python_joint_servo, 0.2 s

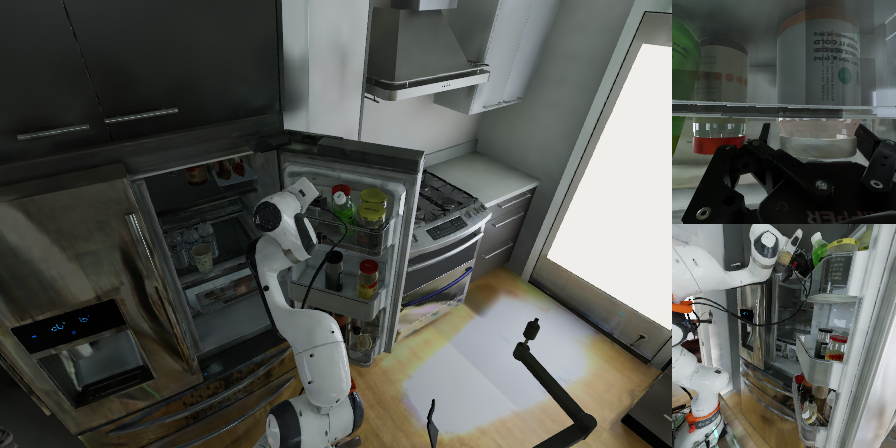R joints 28 -37 -34 -93 -54 124 30, 449 -327 709, 72 -58 -38, 62 78 -1, 88. Camera -456 38 1295, 72 -38 -58, -46 -89 0
arm.servo_j([0.495, -0.638, -0.594, -1.630, -0.940, 2.160, 0.517])
arm.gripper.move(0.088)

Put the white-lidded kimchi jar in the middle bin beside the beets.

arm.servo_j([0.499, -0.630, -0.594, -1.616, -0.945, 2.178, 0.524])
